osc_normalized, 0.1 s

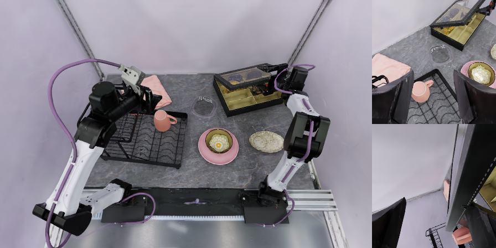R 529 -322 220, 86 36 -36, -36 -6 -93, 84. L 288 145 403, 78 -60 -19, -61 -79 0, 56. Camera -161 11 969, 50 2 -87, 1 -100 -2

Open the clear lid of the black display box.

[0.039, 0.016, 0.036, 0.008, -0.014, -0.007, -1.00, 0.000, 0.000, 0.000, 0.000, 0.000, 0.000, -0.35]
